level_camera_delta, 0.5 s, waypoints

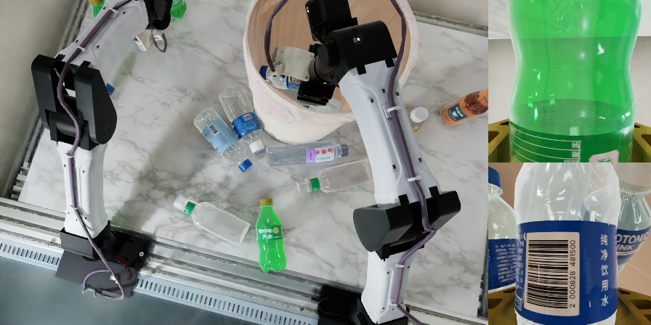R 146 630 284, -2 97 25, 21 -25 95, 54. L -329 668 464, -82 47 33, -37 0 -93, 56. Camera 759, 0 99 16, 100 0 0

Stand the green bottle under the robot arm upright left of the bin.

R500500499500501500523 L500504500499500500494
